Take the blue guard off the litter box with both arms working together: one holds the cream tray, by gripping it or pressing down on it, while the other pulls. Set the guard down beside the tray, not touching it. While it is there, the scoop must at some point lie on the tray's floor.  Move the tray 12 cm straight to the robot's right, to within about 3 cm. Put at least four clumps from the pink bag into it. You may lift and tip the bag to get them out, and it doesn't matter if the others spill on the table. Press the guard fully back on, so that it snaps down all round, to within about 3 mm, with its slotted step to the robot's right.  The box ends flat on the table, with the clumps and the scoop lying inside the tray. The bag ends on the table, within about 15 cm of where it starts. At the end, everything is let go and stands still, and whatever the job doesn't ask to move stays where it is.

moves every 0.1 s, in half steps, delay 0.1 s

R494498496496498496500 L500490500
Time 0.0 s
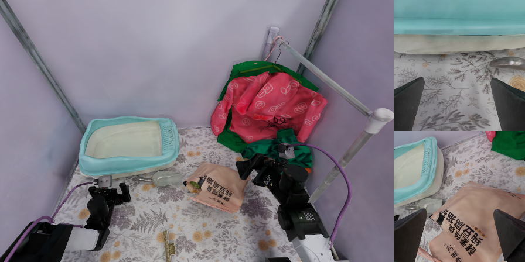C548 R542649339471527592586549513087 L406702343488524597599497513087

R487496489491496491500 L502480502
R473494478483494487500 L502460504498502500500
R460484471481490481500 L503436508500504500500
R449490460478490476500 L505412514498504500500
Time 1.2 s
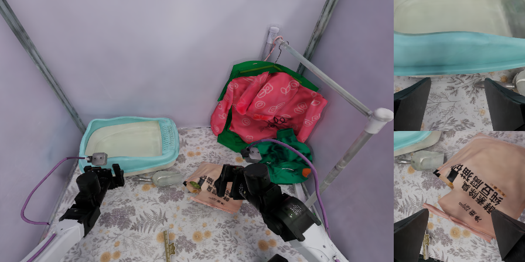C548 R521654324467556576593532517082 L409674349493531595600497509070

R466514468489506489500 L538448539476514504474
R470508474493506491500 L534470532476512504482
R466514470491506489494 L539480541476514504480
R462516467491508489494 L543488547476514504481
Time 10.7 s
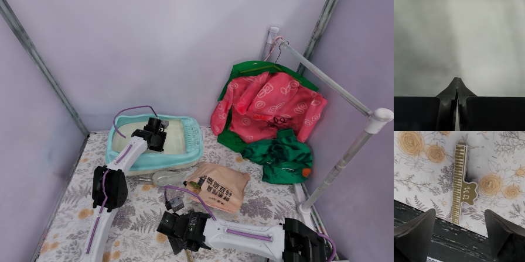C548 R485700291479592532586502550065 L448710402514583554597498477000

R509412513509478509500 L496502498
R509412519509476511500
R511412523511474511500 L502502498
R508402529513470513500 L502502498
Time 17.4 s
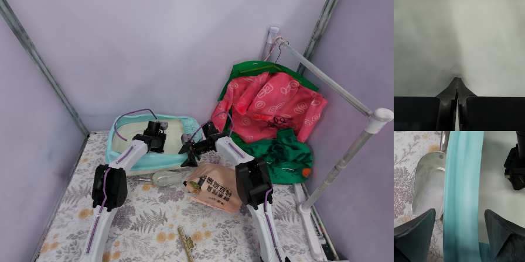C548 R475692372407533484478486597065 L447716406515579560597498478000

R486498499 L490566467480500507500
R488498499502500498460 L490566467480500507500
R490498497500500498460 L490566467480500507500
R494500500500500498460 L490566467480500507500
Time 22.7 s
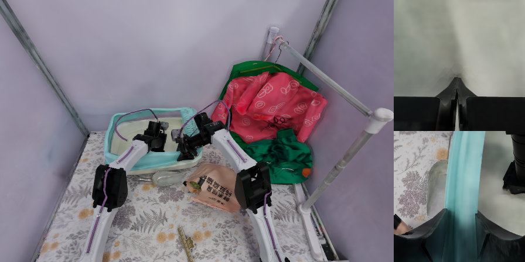C548 R472679367413548485476485596034 L448716406516579559597498477000

R501500508501500508490 L498388504514500497500
R501498510 L496358506520500495500
R502500506 L495330510524500494500
R504502504 L497332516528500494500
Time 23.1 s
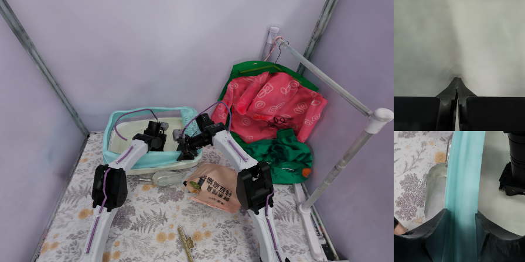C548 R472678367412545486476483596034 L447715404515580558597498477000

R504504504 L497348520528500494500
R504504504 L495340520530498494500
R504504502 L491330515533498492500
R502504502 L491340515530498494500
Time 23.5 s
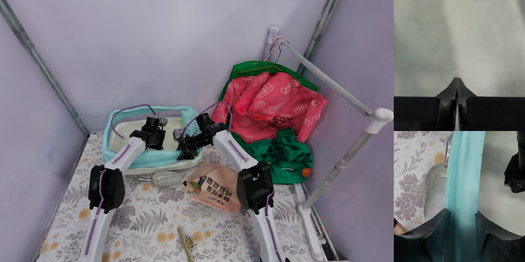C548 R473678368411544486476483596034 L447707404516578560597498477000

R500506500 L491348517530500494500
R500504500 L487342513531498492500
R498504500 L487364513526498494500
R498504500 L484346505528498494500
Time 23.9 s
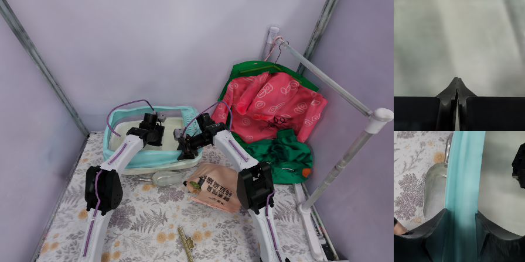C548 R473678368411544486476483596034 L447698405517575564597498477000

R500504500 L484354505526498494500
R500504500 L480332501531500492500
R500504500 L482348503528500494500
R500504500 L480342497528500494500
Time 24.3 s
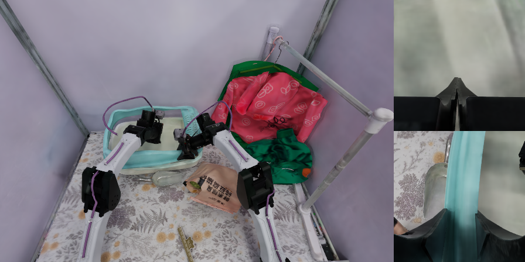C548 R473678368411544486477483596034 L447693404517573566597498477000

R498504500 L477340480526500494500
R498504500 L479358481524502494500
R500504500 L476348468524502494500
R500504500 L478358474524502496500
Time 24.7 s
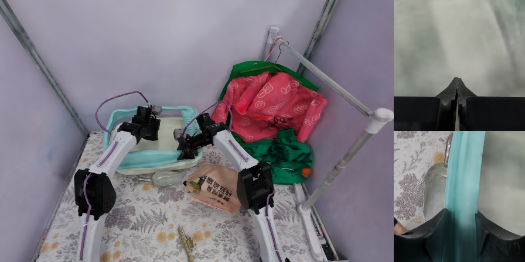C548 R473678368411544486477483596034 L445682402518570569597498476000

R500504500 L477366458524506498500
R500504500 L476372440522508497500
L473382424520512499500
L475374424526514498500
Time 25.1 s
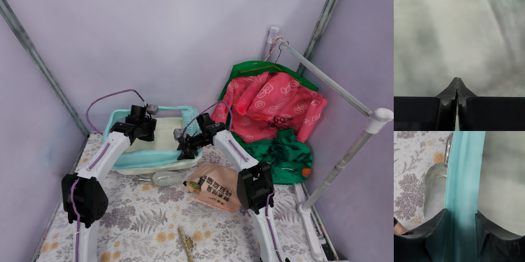C548 R473678368411544486477483596034 L443676394520570568596499474000

L477376426530518498500
L479386426530520498500
L483394429530522500514
L485404429528524500506
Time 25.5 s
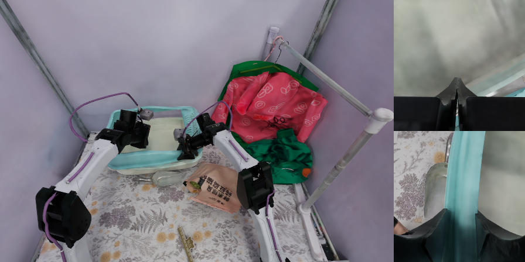C548 R473678368411544486476483596034 L440670381523570567595500467000

L487412427528526502506
L489420425528528502500
L491428423528530504507
R498502504 L495442420524534504507
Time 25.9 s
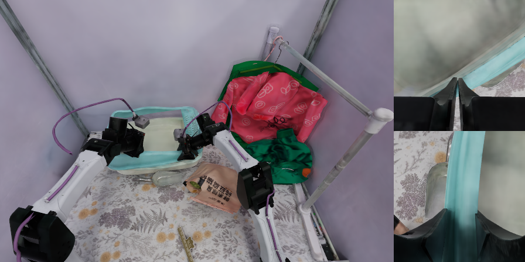C548 R473678367411544485476484596034 L438666367530569566590503456005

R498502504 L501456426524538506512
R498502502 L505468428524542508508
R498502502 L510488437526546508513
R498504502 L516498445526548508509
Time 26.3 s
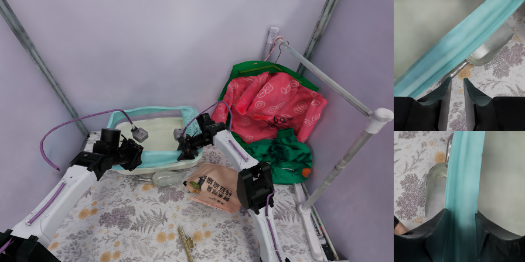C548 R473678367411544486476484596033 L438668353538570561580508441018

R498504502 L524508464528550508514
L530512478528552508509
L537518492530554508511
L540522501530554508506
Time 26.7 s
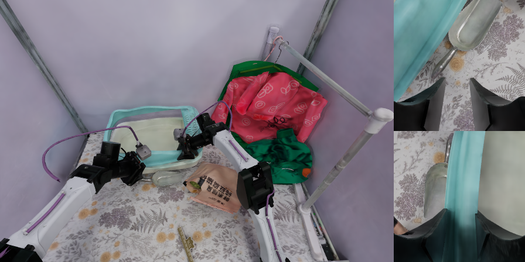C548 R473678368411544486476483596033 L439678345546572552566512425033

L543528511530556508500
R502504498 L543536519528556508500
R502504498 L533520520524542504500
R502504498 L531518520522538501500
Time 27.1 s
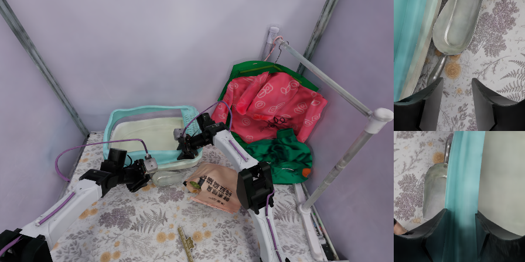C548 R473678368411544486476483596033 L443688343553574543545518413038

R500504498 L529508520522536501500
R502504498 L531510520522538501500
R502504498 L527514516518536501500
R502504498 L523508514516532499500
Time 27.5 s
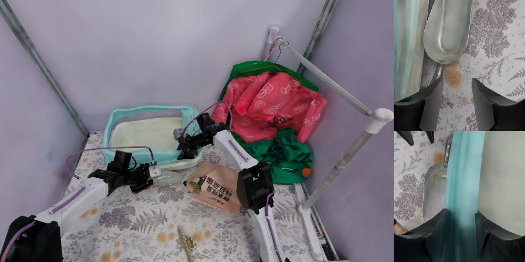C548 R473678368411544486476483596033 L445695344556575537531523408038

R500504498 L521500513516528497500
R500504498 L521494513516524497500
L521490511514520497500
L519488511514520497500
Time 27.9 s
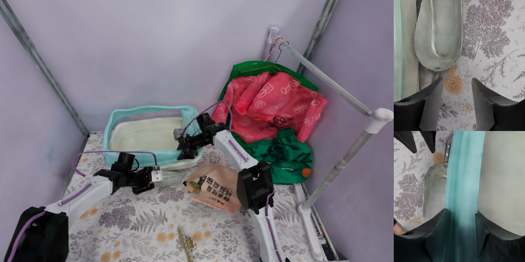C548 R473678368411544486476483596033 L446700344557576532520524405038

L517490509512518495500
L517490509512520495500
L517486509512516495500
L515480509510512495500
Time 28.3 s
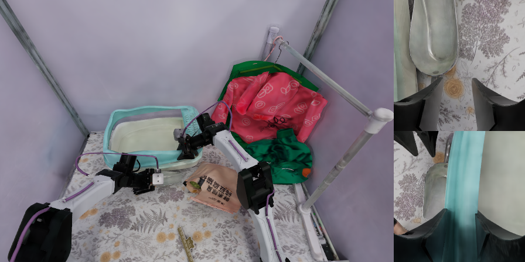C548 R473678368411544486476483596033 L447703344558576528513526404038

L515474509511508493500
L513472511511506493500
L513472509509506493500
L513474509509506491500
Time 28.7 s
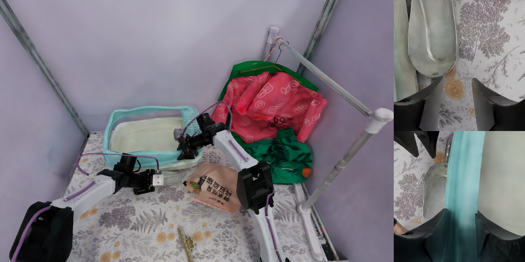C548 R473678368411544486476483596033 L447703344558577528510527404038

L513474509509504493500
L511476511509502493500
L507478509506502496500
L503480508506500496500
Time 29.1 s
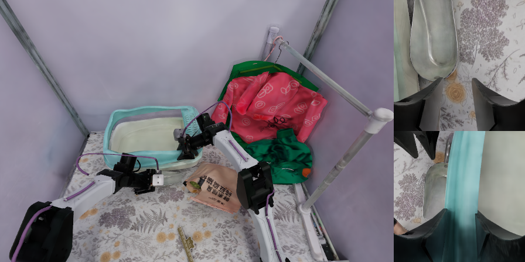C548 R473678368411544486476483596033 L448703345561575527509528404038

L502482506
L502484506
L500486506
L500492504
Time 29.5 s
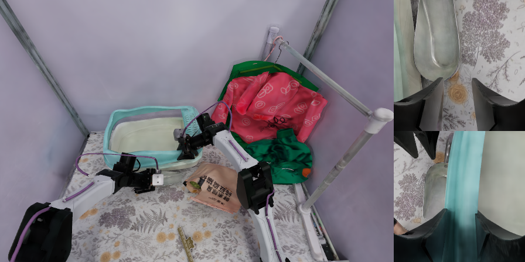C548 R473678368411544486476483596033 L449701345562574528509529405038

L500496504
hold
hold
hold
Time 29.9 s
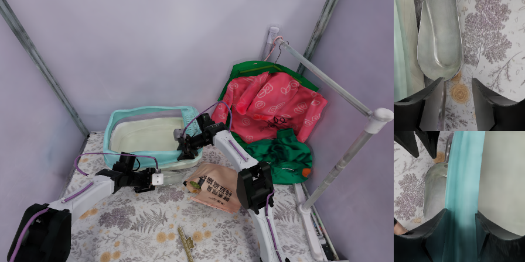C548 R473678368411544486476483596033 L449700345562573529509530405038

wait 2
L504510502
L510518505
L518532507
L523546510
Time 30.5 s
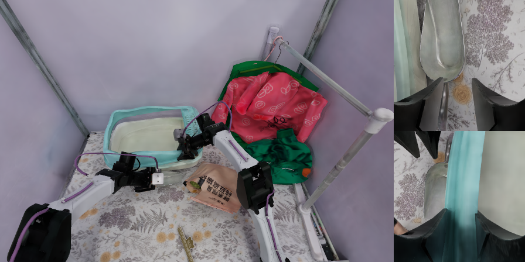C548 R473678368411544486476483596033 L450699346562572530509532406038

L525566510494498504500
L523582510492496503500
L514582507492494505500
L506576506494492506500
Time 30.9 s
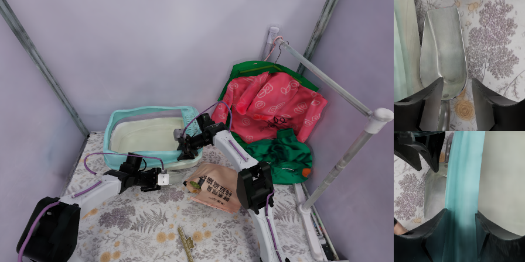C548 R473678368411544486476483596033 L455704348564571529507533406038

L498566500494492506500
L492564493492494505500
L489556489492494505500
L487552487489494507500
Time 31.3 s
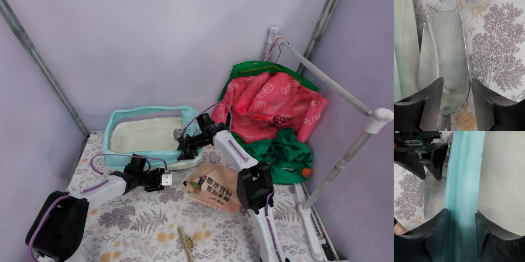C548 R473678368411544486476483596033 L457708351564570531507534406038

L485548483489494507500
L485548483487494507500
L485548483487494507500
L485548481487494507500
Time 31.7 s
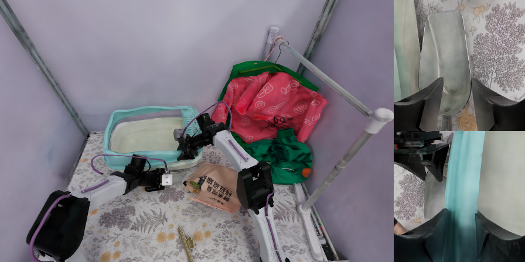C548 R473678368411544486476483596033 L457708351564570531508535407038

L487544483489496507462
L491528487494496506462
L496508498498498502475
hold
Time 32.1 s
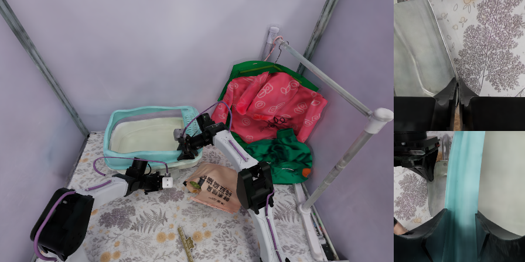C548 R473678368411544486476483596033 L456714349561573530509531405003

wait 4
L497498490
L493496484
L488490469
L481486455
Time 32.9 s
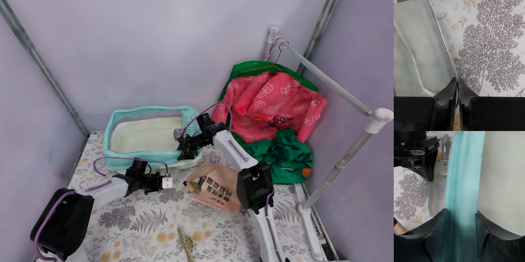C548 R473678368411544486476483596033 L456714349561573530509531405003

L478474444
L474460444
L472440446500496498497
L469420452504492494497
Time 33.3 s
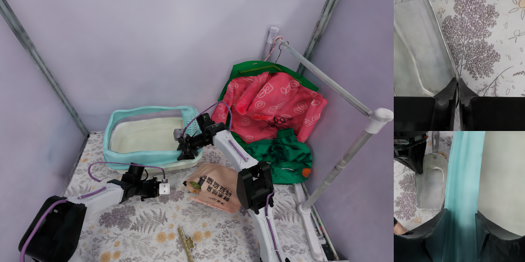C548 R473678368411544486476483596033 L453713340560575527509528404003

L465404458509482493497
L461400459509476491497
L462418465507476492497
L456426465503470492497
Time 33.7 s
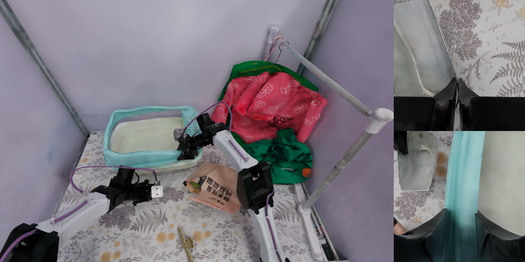C548 R473678368411544486476483596033 L448701333560572533516530406003

L452430467501464490497
L450432465501462490497
R494498494500500502490 L446424468503460490497
R489498487 L444420472503460490497
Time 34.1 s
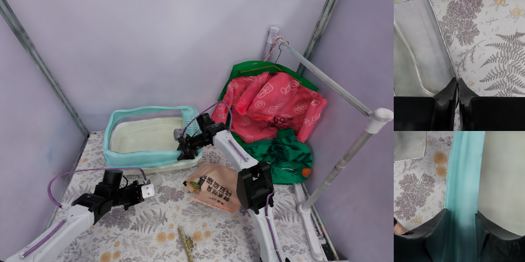C548 R473678368411544486476484596033 L442692327558570543532529410003

R485496485500500504490 L443428476503462490497
R477482478503500508490 L441424482503460490497
R466464472509500513490 L441414488505460490497
R462452467511500515490 L446410494505462490497
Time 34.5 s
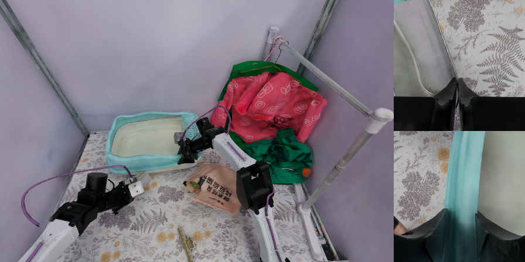C548 R473685366412544484477489597033 L434684322551568552549526417003

R455438461515500517490 L444398502509460491497
R449434458517500519490 L442394504511460491497
R449432460519500519490 L444402502511462491497
R447430460521500519490 L442400504511462491497
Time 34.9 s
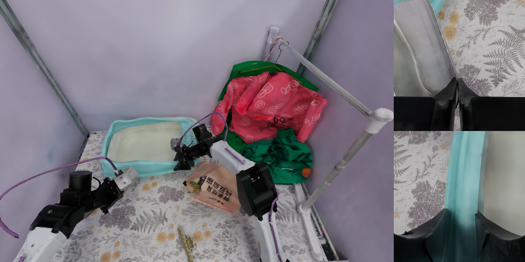C548 R469687360411542483478492597033 L427675321545567560564523426003

R446428462523502520490 L441400506511460491497
R454432467523502518490 L445404508511464491497
R454436463525504516490 L443404512511462491497
R453438461525504516490 L439404512511460491497
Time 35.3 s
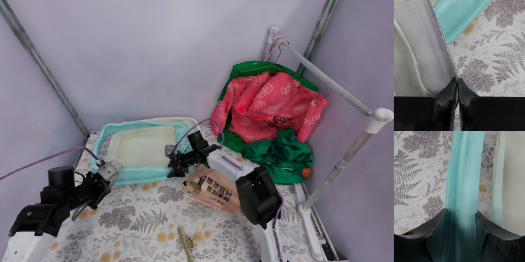C548 R462686350409538483478491597033 L418663322534564569579520442003

R460442465525506514490 L445414514509464493497
R457442461525506514490 L443414518509460493497
R455442457527506514490 L441412518509458493497
R462442469525506512490 L447422516508464495497
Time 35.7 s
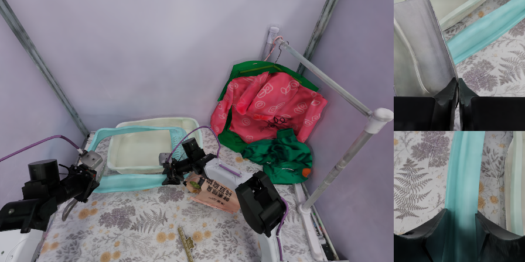C548 R458686342409537483478490597033 L411654323525563574588517455003

R459442461527506514490 L441418518511458493497
R455444457527508514490 L439416520511454493497
R454450445527508514490 L432412526511448491497
R448448438527508514490 L428410527511444491497
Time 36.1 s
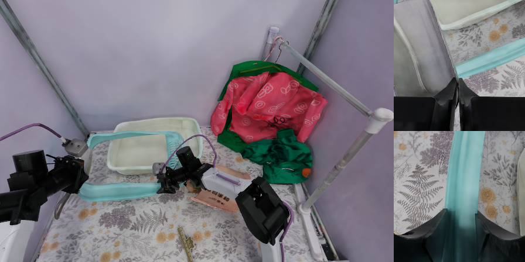C548 R453688332409539484477487597033 L403645326512562577596512476003

R444444440529508516490 L432422524511442491497
R446442444529510518490 L435430520511440489497
R447440448529512518490 L441442516511438491497
R445440450527514520490 L443446514511436491497
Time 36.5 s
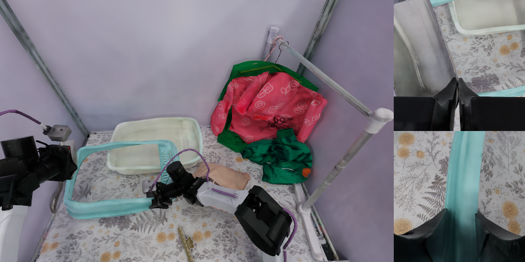C548 R448690319410540483475485596033 L395638330497562578600507498003

R445440450527514520490 L449454511513440491497
R445440448527514522490 L455460509513442493497
R445440450527516522490 L466464506512452495497
R447440450524516524490 L474464504514460497497
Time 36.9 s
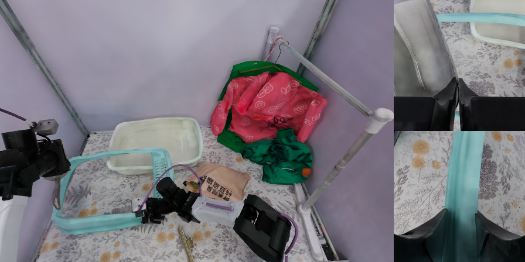C548 R442692304411543484474480595033 L388636332479564574596500528003

R451444457524516524490 L478462503514472501497
R457450461524516526490 L482462501514482503497
R464466468526516526490 L486460503514488505497
R470478470526516528490 L488460503514492507497
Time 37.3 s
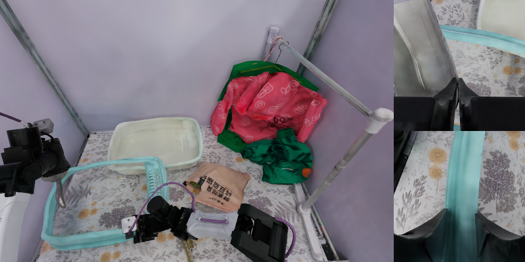C548 R437696292411544486474476593033 L387637332472565571592498539003

R474492472524516528490 L490460505514494507497
R476500474524516528490 L490460505514496507497
R473510478522514526490 L492464505512496507497
R475518478518514523490 L494474504510498505497
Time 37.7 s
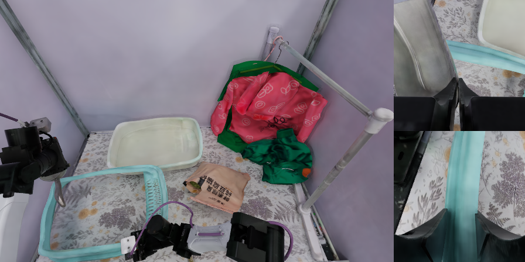C548 R437701284410543489474470592033 L386635332470563571591498541003

R474498494516514523490 L496484504506498504497
R474492500508516525490 L498490504
R472484506502516526490 L498492504
R476488506500514524490 L500492504
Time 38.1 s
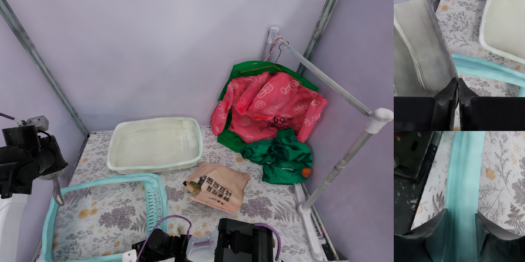C548 R437710277410543490474467591033 L385633332467561572591499542003

R480494505493514520490 L500494502
R482494505487512515490
R484496505483512513490
R485494507485510511490
